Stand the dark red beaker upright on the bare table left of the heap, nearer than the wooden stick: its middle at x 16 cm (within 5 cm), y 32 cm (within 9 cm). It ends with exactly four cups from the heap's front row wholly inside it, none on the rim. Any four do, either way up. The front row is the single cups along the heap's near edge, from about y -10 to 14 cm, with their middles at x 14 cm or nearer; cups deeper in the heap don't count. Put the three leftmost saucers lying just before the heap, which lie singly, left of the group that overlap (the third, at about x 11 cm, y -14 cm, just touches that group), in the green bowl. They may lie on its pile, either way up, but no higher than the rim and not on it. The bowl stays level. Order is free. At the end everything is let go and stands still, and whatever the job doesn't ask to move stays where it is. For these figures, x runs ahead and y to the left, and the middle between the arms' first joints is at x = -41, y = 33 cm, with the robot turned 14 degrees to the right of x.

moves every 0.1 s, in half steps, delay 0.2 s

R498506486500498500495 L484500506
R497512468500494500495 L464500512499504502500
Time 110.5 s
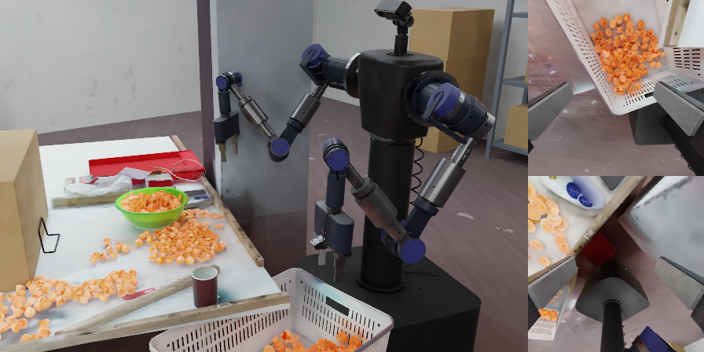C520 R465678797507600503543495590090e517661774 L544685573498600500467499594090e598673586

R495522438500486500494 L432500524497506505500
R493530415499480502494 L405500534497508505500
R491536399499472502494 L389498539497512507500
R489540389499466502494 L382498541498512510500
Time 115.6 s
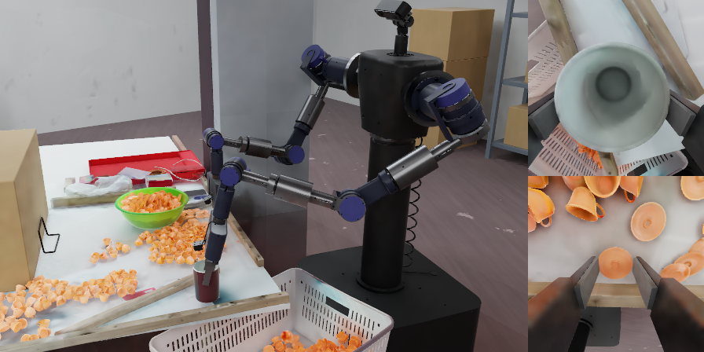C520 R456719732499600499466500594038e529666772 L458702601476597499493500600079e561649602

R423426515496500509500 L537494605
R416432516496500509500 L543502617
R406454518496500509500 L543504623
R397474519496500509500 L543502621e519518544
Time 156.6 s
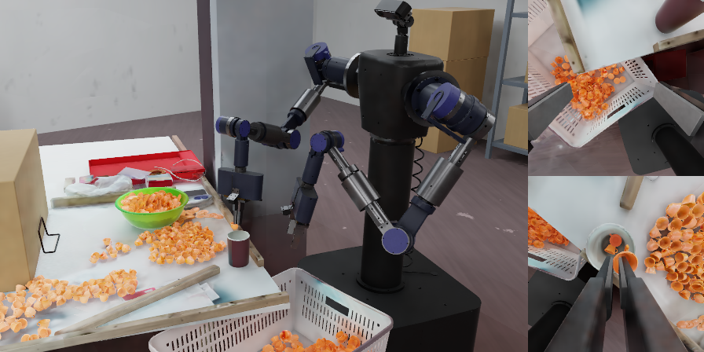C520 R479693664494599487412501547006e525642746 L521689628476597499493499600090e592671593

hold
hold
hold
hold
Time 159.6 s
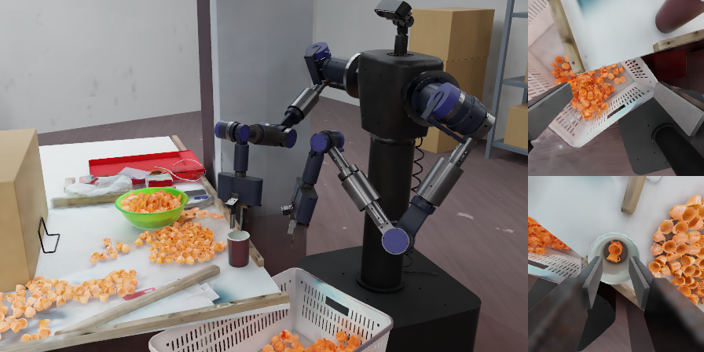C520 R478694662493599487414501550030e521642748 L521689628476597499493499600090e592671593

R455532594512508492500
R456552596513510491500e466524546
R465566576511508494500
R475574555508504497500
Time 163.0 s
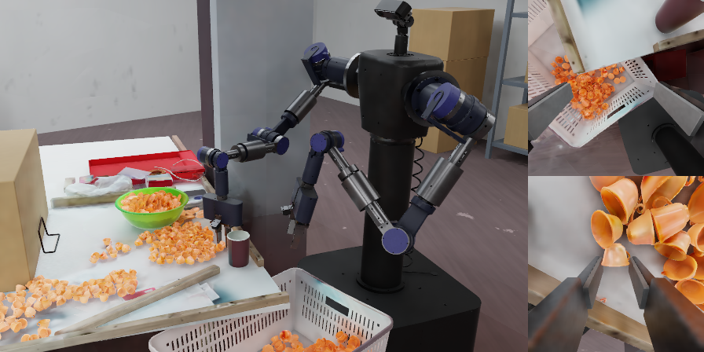C520 R464725691500600499417501555029e514652762 L521689628476597499493499600090e592671593

R508440506
R504412500
R512400475497498503500
R521398450493498506500
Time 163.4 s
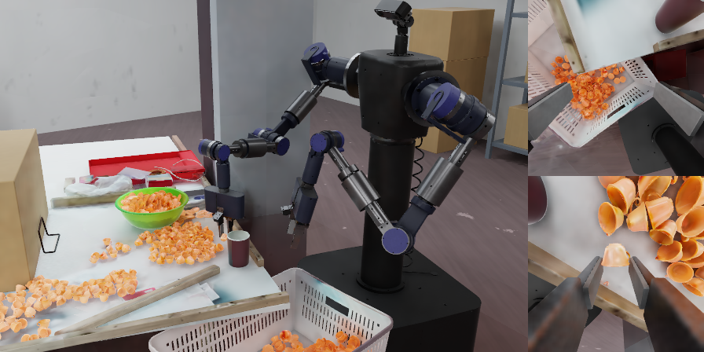C520 R466716693501600500416501555029e515653762 L521689628476597499493499600090e592671593

R529412427490496507500
R535428415488494508500
R540456417489494506500
R540480422491496505500
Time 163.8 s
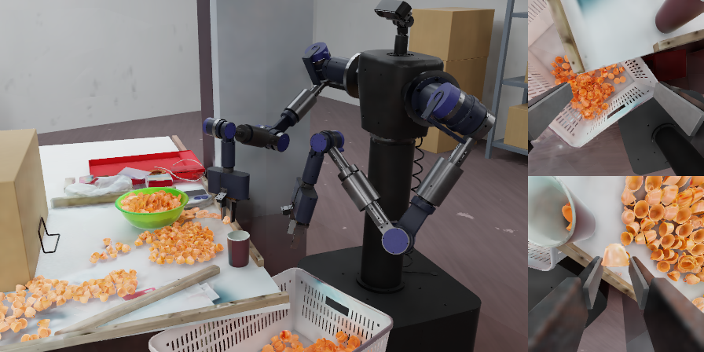C520 R470696681497600494415501553029e515647756 L521689628476597499493499600090e592671593

R534494436494498504500
R527502451495498502500
R517510473
R508516488
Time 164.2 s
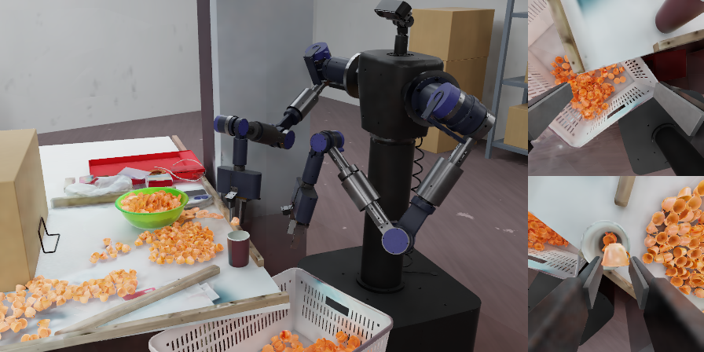C520 R478692666494599488414501551029e520643749 L521689628476597499493499600090e592671593

R502510496
hold
hold
hold
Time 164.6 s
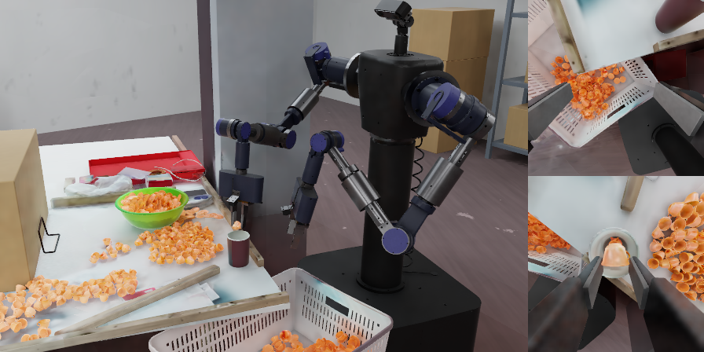C520 R479694663493599487414501550029e521642748 L521689628476597499493499600090e592671593

R499514497
R495528496
R494544493
R497556492
R498550495
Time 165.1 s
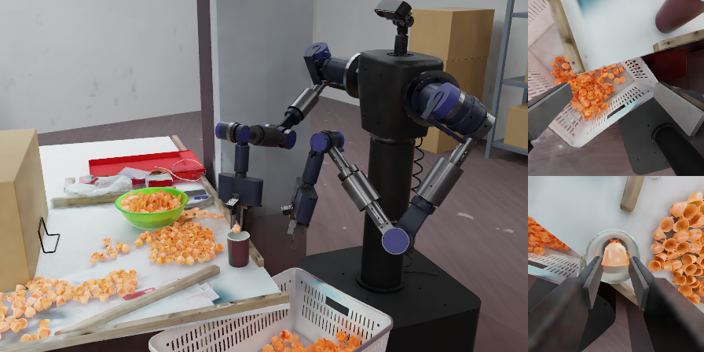C520 R478698662493599486414501551029e521643748 L521689628476597499493499600090e592671593

R497538497
R499526497
R499518497
R498510499
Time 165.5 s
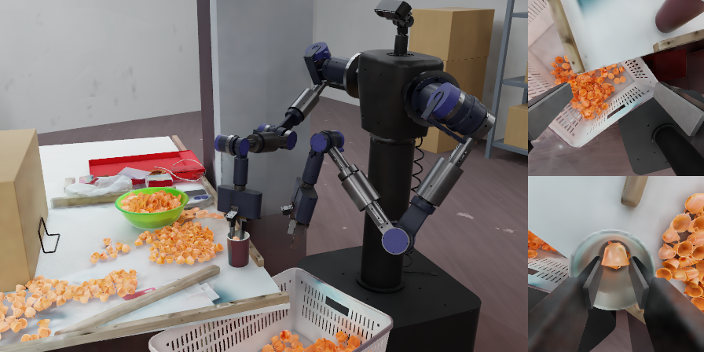C520 R478707661493599487414501551029e522643748 L521689628476597499493499600090e592671593

R500504500e493502506
hold
R501504503
hold
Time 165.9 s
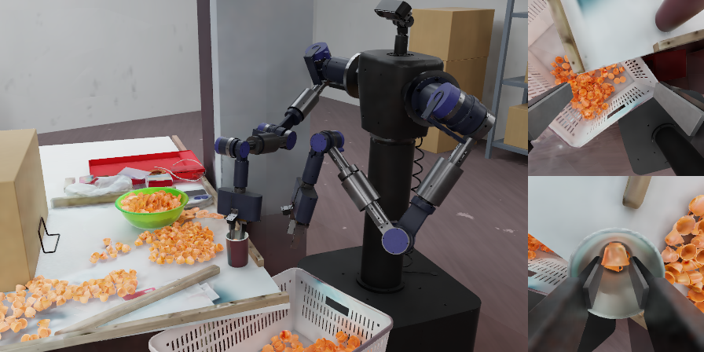C520 R478709660493599486414501550029e521643748 L521689628476597499493499600090e592671593

R500500500500500500514
R500498500
R500498500500500500496
hold
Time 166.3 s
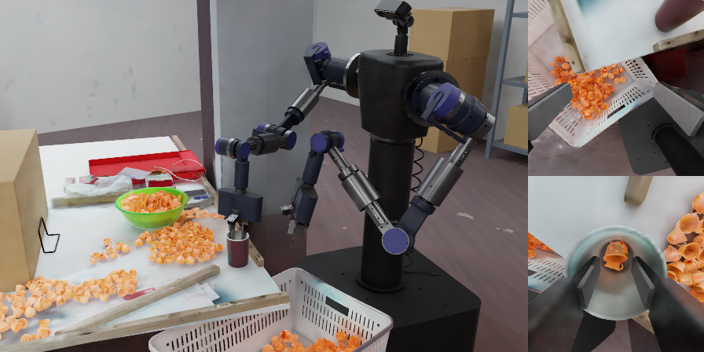C520 R478709660493599487413501550036e521643749 L521689628476597499493499600090e592671593

hold
hold
hold
hold
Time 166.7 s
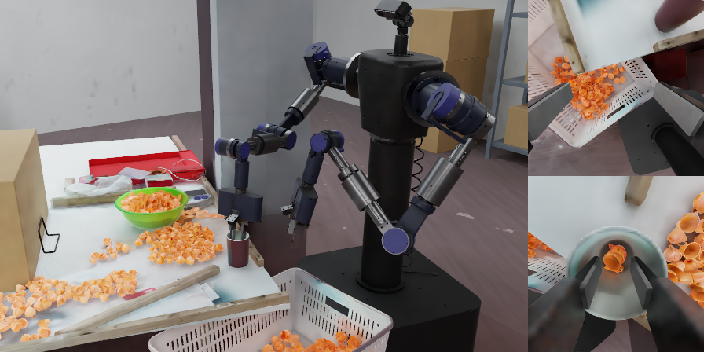C520 R478709660493599487413501550033e521643749 L521689628476597499493499600090e592671593

hold
R500482500
R500462500
R501432503
R501410503
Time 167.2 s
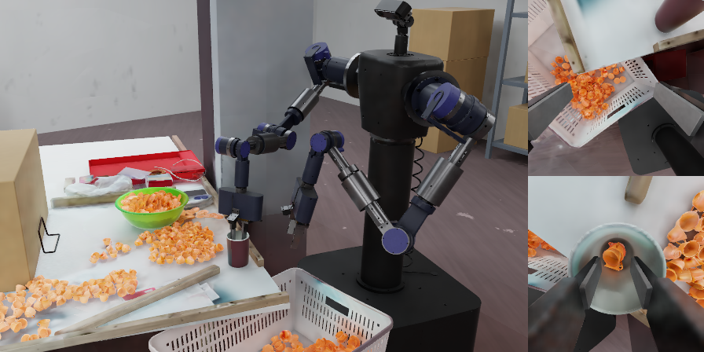C520 R479707661494599487413501550033e521643748 L521689628476597499493499600090e592671593

R505420509
R508436517
R507458514
R506476511
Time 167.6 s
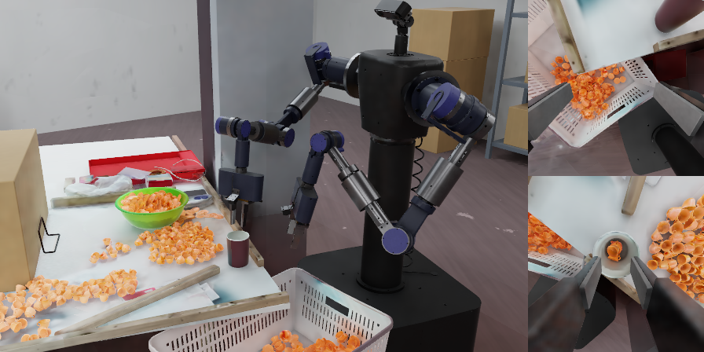C520 R479690662493599487413501550033e519640747 L521689628476597499493499600090e592671593

R504488506
hold
hold
hold
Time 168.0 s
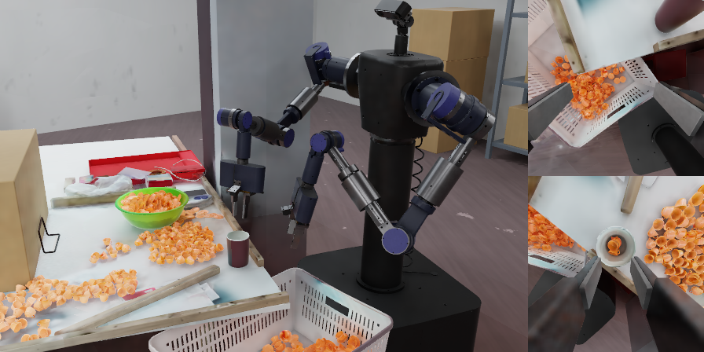C520 R480685664493599487413501550033e519641748 L521689628476597499493499600090e592671593

hold
hold
hold
hold
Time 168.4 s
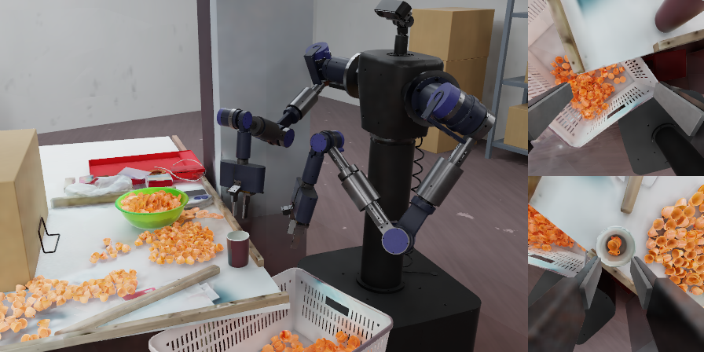C520 R480685664493599487413501550033e519641748 L521689628476597499493499600090e592671593

hold
hold
hold
hold
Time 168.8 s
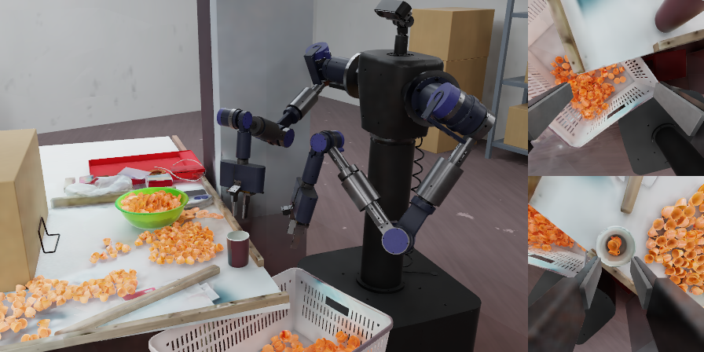C520 R480685664493599487413501550033e519641748 L521689628476597499493499600090e592671593

hold
hold
hold
hold
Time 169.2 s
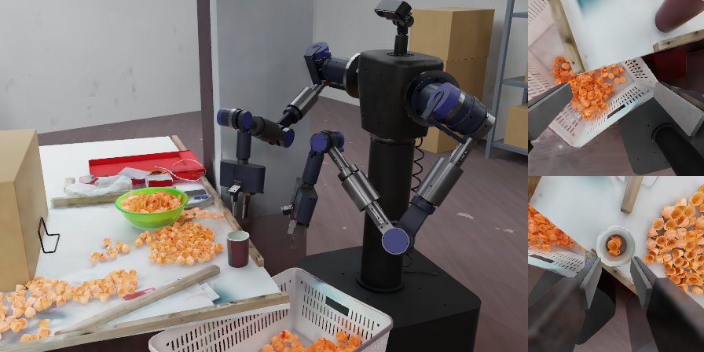C520 R480685664493599487413501550033e519641748 L521689628476597499493499600090e592671593

done
